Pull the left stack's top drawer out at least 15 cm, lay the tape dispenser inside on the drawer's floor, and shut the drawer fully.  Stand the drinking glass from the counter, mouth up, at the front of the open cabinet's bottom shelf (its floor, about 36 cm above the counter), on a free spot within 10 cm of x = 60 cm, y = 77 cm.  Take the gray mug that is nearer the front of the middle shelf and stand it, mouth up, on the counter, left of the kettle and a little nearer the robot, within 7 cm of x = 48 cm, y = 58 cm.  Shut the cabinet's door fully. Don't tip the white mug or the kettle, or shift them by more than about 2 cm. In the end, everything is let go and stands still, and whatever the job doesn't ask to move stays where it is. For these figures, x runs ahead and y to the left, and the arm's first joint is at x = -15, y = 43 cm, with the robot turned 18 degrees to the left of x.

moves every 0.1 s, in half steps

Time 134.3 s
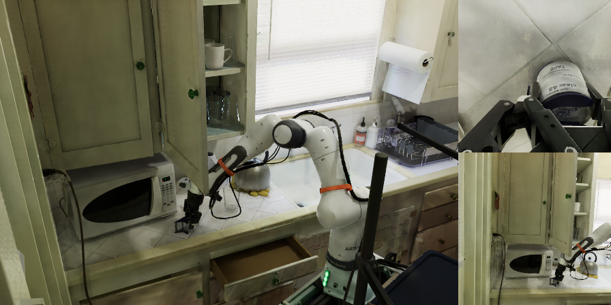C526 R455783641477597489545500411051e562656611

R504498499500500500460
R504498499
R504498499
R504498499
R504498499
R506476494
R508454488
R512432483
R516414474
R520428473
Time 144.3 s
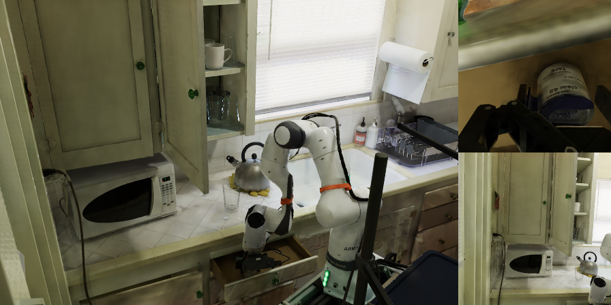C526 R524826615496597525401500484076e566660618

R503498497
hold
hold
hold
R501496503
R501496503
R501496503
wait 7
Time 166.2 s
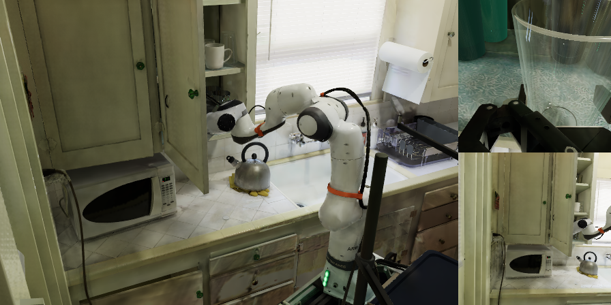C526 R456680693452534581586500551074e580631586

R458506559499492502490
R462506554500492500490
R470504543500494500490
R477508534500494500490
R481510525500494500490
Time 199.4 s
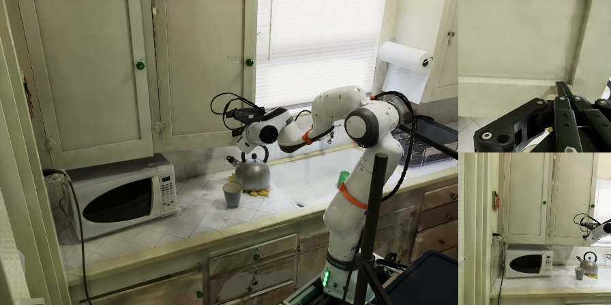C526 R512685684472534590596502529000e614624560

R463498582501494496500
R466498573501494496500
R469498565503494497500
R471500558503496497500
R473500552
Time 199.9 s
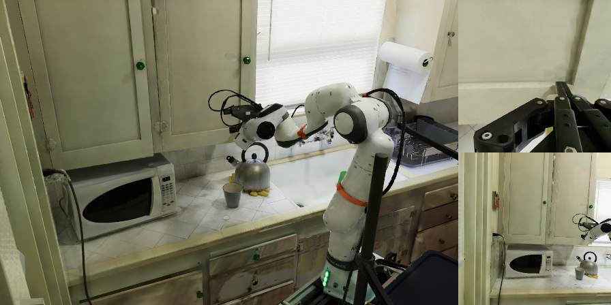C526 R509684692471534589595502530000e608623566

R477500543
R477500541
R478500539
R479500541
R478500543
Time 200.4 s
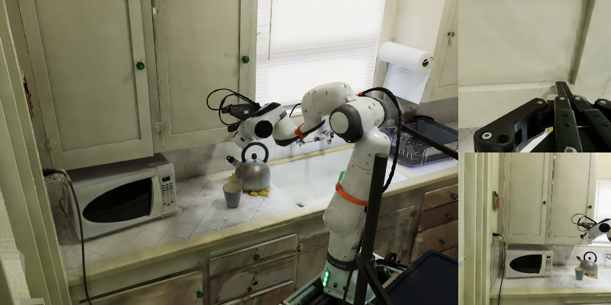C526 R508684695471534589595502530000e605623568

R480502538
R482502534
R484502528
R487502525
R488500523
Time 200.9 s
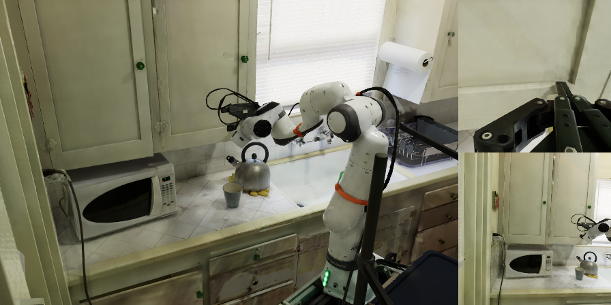C526 R507684697471534589595501530000e604624569

R488500523
R488502521
R490502518
R492500512
R492500512
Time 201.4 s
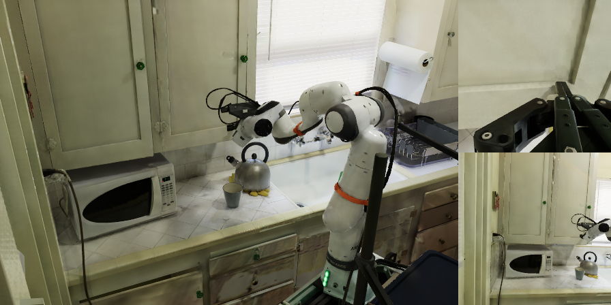C526 R506684698470534589595501532000e603624570

R492500512
R499498496
R508496477
R517492457
R527488442
R533488437
R540486435501502498540
R542488441501504498540
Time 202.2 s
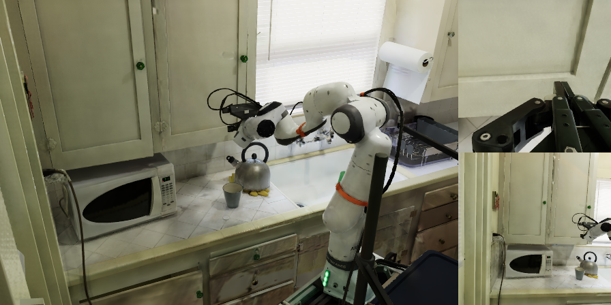C526 R507683692468534588594502534009e607623566

R540490446501504496540
R538494452501506496540
R534496459502506494540
R532496463502506494540
R532496464502506494540
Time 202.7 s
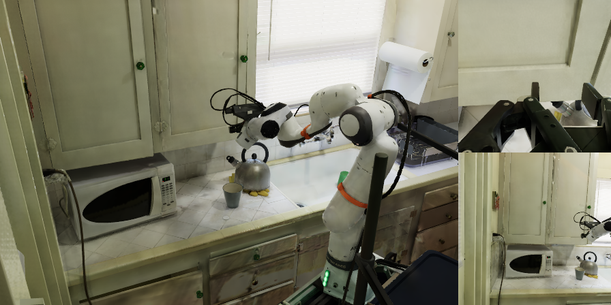C526 R509682686467535588594502534056e612623562

R533496467502506494538
R532496469504506495528
R528498474504506495519
R526500480501506496510
R523500483501506496500
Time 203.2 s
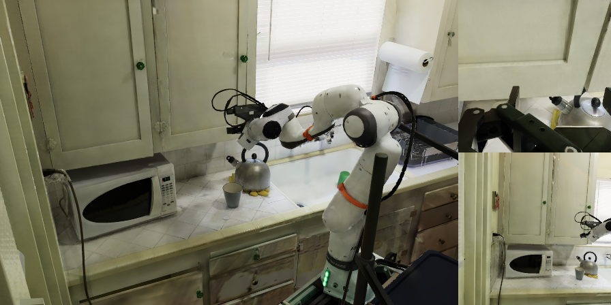C526 R511681684467535588594502534089e614624560

R522500486502506494500
R522500486502506494500
R522500486502506494500
R517500487501504496500
R514498490
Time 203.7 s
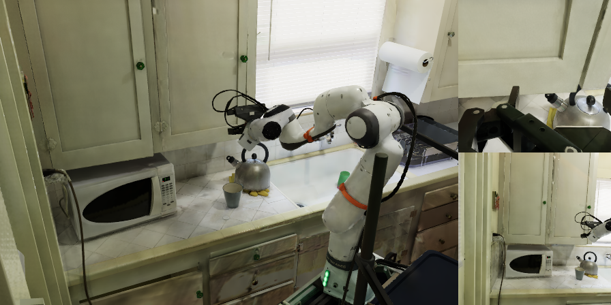C526 R513682682469535589595500533089e615624558

R508498494
R504500499
hold
R497502503
R495500502
R495500502
R495500502
R495500502
R496500505
R496500505
R496500505
R496500505
R496500505
R497500503
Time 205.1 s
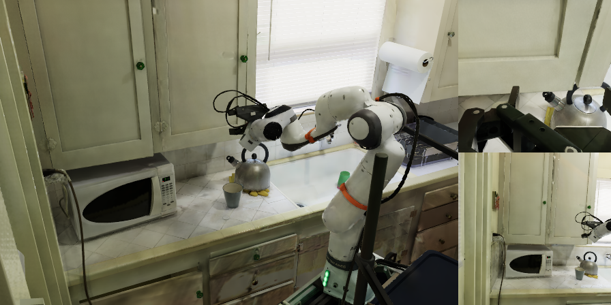C526 R514681682470535589595500532089e616624557

R497500503
hold
hold
hold
hold
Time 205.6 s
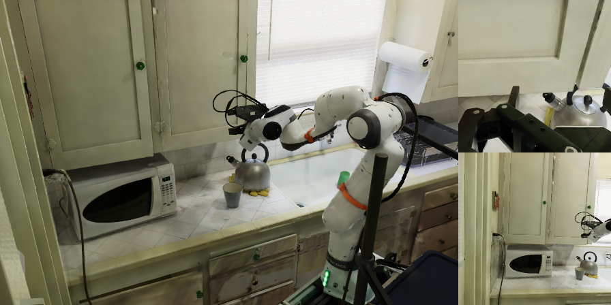C526 R514681682470535589595500532089e616624558

hold
hold
hold
hold
hold
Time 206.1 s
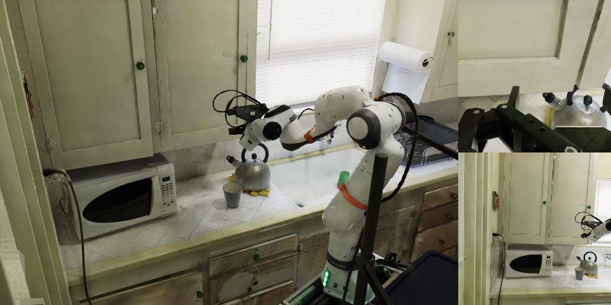C526 R514681682470535589595500532089e616624558

done
